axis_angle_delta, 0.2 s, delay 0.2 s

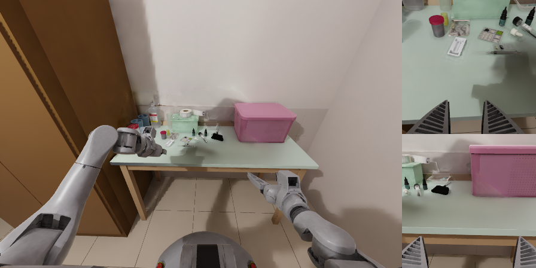R 331 -256 118, 94 0 -34, 0 -100 0, 118. L 506 257 108, 71 -6 -70, -9 -100 0, 44. Base. Camera -119 25 597, 86 0 -51, 0 -100 0

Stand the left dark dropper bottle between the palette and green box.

right position: 0.0 0.0 0.0; rotation: -0.83 -0.41 -0.39 0.1
left position: 0.0 0.0 0.0; gripper: 4.4
base: 1.8 -0.9 0.0
